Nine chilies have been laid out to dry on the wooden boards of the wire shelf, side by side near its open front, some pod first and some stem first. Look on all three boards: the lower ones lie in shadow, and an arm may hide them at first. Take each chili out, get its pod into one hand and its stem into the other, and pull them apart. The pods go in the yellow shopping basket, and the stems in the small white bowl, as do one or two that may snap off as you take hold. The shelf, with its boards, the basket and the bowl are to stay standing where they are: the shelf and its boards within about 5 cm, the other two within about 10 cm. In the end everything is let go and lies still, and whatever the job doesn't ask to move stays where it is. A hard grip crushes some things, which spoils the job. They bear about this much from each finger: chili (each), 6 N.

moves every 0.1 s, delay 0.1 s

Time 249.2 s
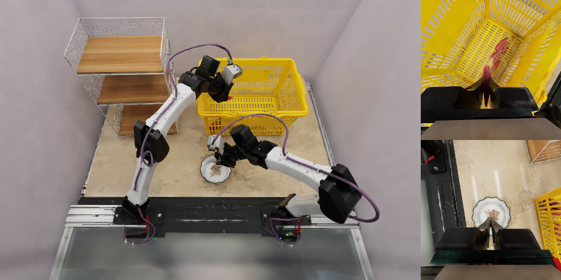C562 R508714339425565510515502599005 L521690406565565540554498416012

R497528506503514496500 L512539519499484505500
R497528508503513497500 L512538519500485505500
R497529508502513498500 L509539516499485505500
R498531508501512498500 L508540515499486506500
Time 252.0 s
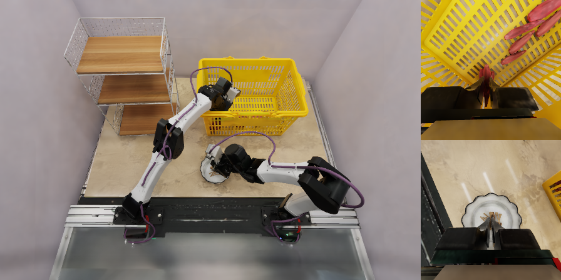C562 R506732340428563531539499592005 L517728406532589534576498435012

L501504500
L500503501
L500503501
L500503501
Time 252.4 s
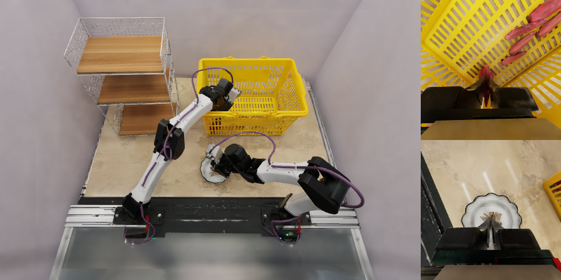C562 R506732340428563531539499592005 L517729406530589535577499436012

R500501498 L500502501
R500501498 L500502500
R500501498
hold
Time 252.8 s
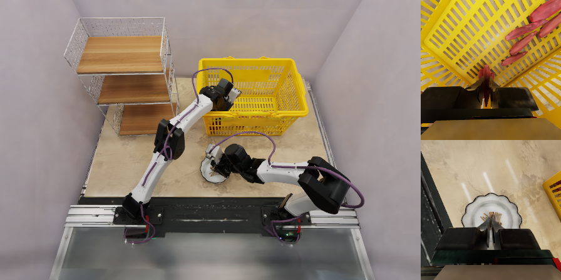C562 R506732340428563531539499592005 L517729406530589535577499436012

hold
hold
hold
R500500500500500500517 L499499500500500501522
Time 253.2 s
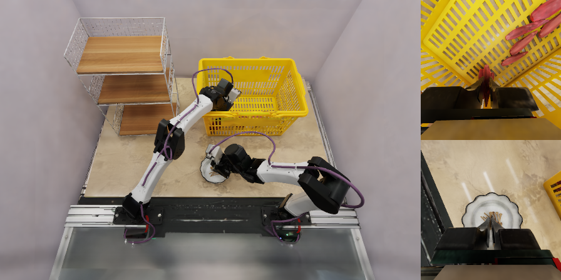C562 R506732339428563530539500592005 L517729406530589535577499436012

R500500500500500500517 L499499500500500501522
R500500500500500500513 L499499500500500500516
hold
L500497500
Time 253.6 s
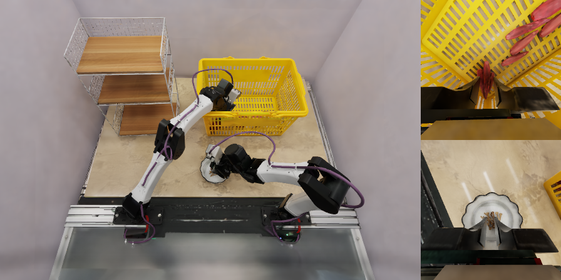C562 R506732339428563530539500592021 L517730406530589535577499436034

L500497500
L500497500
R501493500500499499500 L503494503502500499500
R502487500 L506492505504500497500
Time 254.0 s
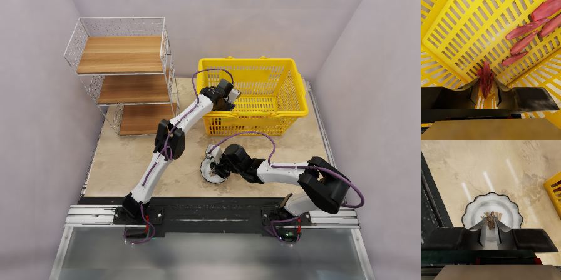C562 R506732339429563530539500592021 L517730406530589535577499436034

R506471499502499501500 L514481512508500493500
R508453501505499505500 L521471518512500488500
R508447501507499509500 L521457519514499486500
R510452501506500510500 L520445517515499484500
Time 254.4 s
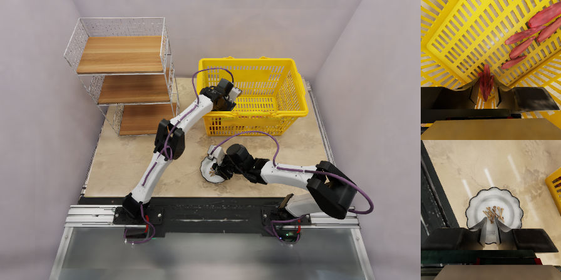C562 R509728337429564529538500593021 L519729409533586538577500436034

R513465499504500509500 L519431514515499483500
R511481498502500505500 L516433511514499485500
R512486496501500504500 L512428506513499485500
R512488494501499504500 L508429500511499487500
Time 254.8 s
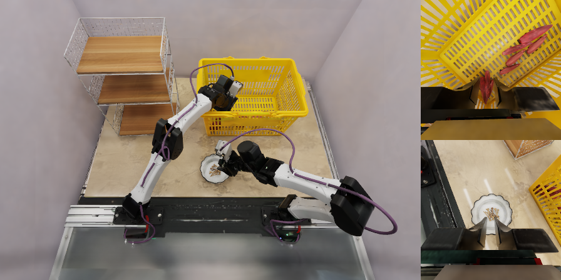C562 R512716337423555532538500593021 L522720413539579547578499437034

R515485494502500506500 L504430495510499488500
R512485496502500505500 L504439496509499490500
R508487498502500504500 L501439492509500490500
R505491499501500503500 L499438489510500490500
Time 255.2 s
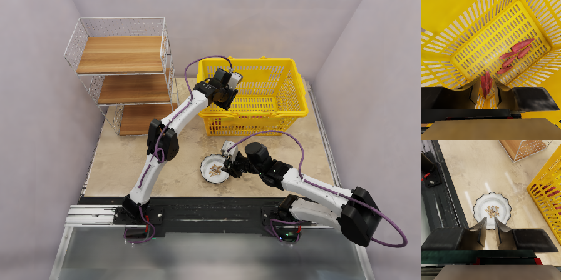C562 R515713335420551532538500593021 L522707412543573553579498439034

R506494499 L496436485510500490500
R505493500 L499441488510500490500
R504494500 L499437487511500490500
R503497501 L497439483512501490500
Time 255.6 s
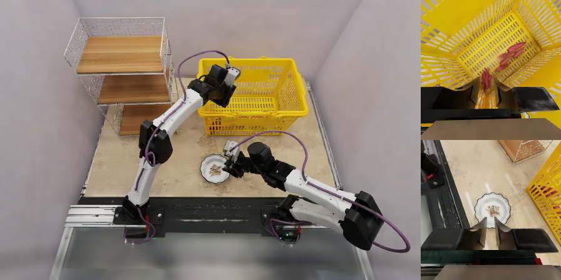C562 R516711334420550532538501593021 L520696409546569556579497439034

R502498502 L496449482510501491500
R502497502 L493447479511501491500
R502497502 L493441479513501490500
R502497502 L492442477514501490500
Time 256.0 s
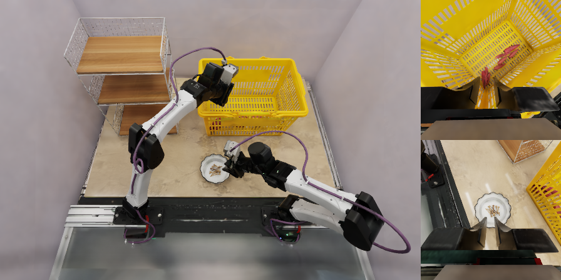C562 R516711334420550532538501593021 L517687403549564559579497438034

R501498501 L493443478515501490500
L495449483514501491500
L497456487513501492500
L497463490511501493500
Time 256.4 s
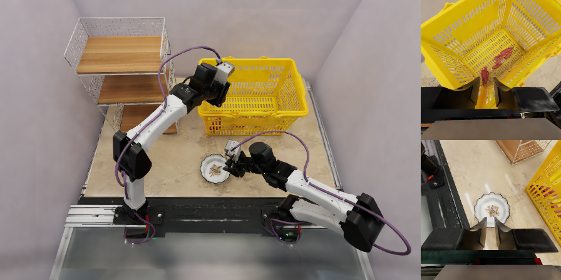C562 R517710335420549533538501592021 L514675397553555564578497437034

L497470491509501495500
L497471491509501495500
L498471492509501495500
L498473492509501495500
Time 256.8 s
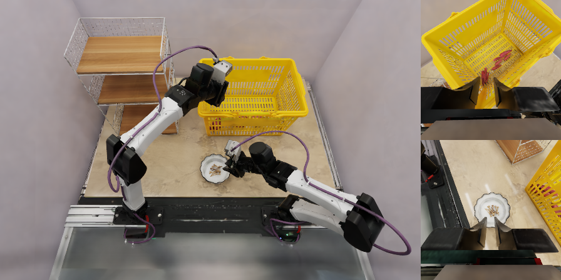C562 R517711335420549533538501592021 L513671394555552566578498437034

L499472493509501495500
L498473493509501496500
L498473493509501496500
L499475494508501496500
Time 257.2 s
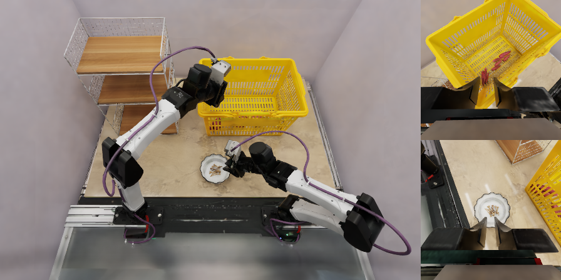C562 R517711335420549533538501592021 L512669393556549567578498437034

L499477496507501497500
L500479497507502497500
L500481498506501497500
L501482498506501497500
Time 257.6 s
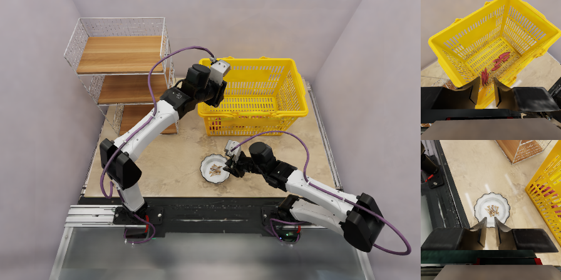C562 R517711335420549533538501592021 L512668392556548568578498437034

L500481498506501497500
L500483498506501497500
L500487498505501498500
L501493499503501499500
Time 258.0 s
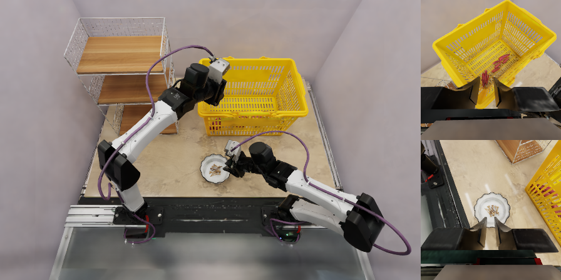C562 R517711335420549533538501592021 L512664392557544569577499437034

hold
L501506501
L501507501
L501506501
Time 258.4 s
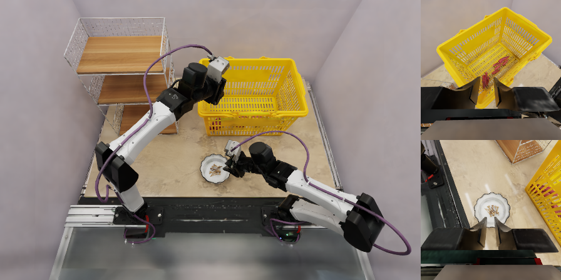C562 R517711335420549533538501592021 L512661391558541570577500436034

L501505501
L501505501
L501505501
L501505501
L501504501
L501504501
L501504501
L500504501
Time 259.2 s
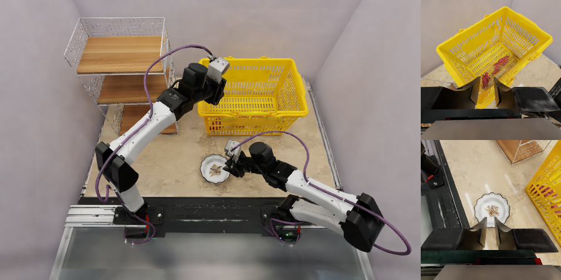C562 R517710335419549533538501592021 L512662391558541570577500436034

L500502500
hold
hold
hold
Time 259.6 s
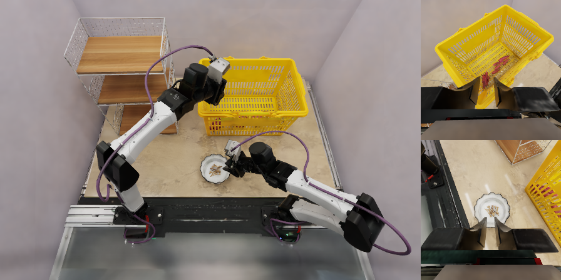C562 R517710335419549533538501592021 L512663392558542570577500436034

hold
hold
hold
hold
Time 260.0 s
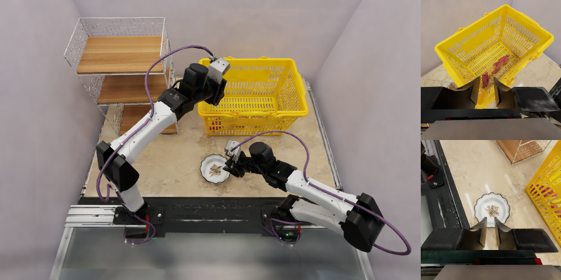C562 R517710335419549533538501592021 L512663392558542570577500436034

done
